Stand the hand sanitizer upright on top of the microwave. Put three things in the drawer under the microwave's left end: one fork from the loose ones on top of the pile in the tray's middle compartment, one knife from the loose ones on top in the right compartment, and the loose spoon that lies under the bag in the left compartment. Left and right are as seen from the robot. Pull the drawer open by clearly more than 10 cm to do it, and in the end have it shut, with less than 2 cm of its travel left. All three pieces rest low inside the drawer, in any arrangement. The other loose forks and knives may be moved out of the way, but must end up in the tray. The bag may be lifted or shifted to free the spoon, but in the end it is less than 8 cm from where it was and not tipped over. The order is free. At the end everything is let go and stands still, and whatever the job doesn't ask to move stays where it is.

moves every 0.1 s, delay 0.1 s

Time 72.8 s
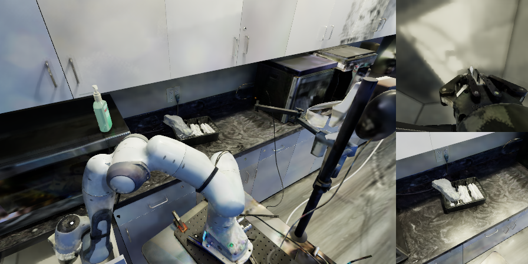C536 R359761347470595494523501403025e447616370

R500499501
R500499500
R500499501
R501499501
R501499500
R501500500
R501500500
R501493501
R502486501
R510468505500501498500
R519452509500501496500
R537434518501501491500
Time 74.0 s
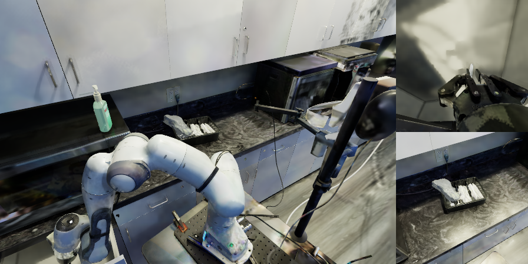C536 R358756348468595494522501402024e450611372

R553422525502501487500
R567417533503500485500
R577417537504500484500
R587425541504500485500
R592432542503500485500
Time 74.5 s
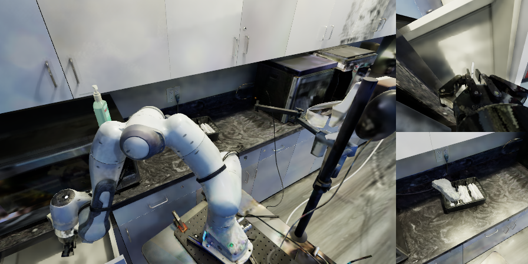C536 R370733358479598497518501402024e463591379

R596441544503501487500
R597446547503501488500
R597450548503501489500
R596451549503501490500
R594451548503501490500
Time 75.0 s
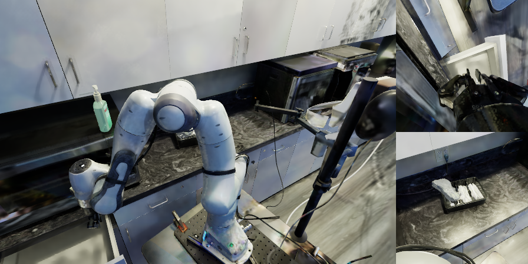C536 R397713376492600501514502401024e488570381

R593451548503501491500
R591451547503501492500
R590451546503502493500
R588453548503504493500
R586455549502505494500
